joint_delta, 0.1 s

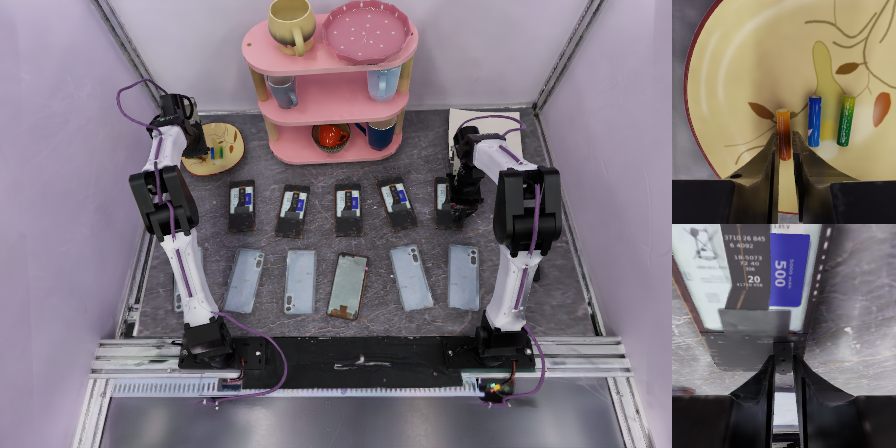R joints 2 120 86 -57 1 6, 350 -284 20, -2 0 -100, -6 -100 0, 13. L joints 14 143 123 -38 2 1, 567 436 31, 52 9 -85, 21 -98 3, 9. Camera -166 -2 989, 46 4 -89, 0 -100 -4

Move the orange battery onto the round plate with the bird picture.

R494495500500500515487 L491502501521479497491
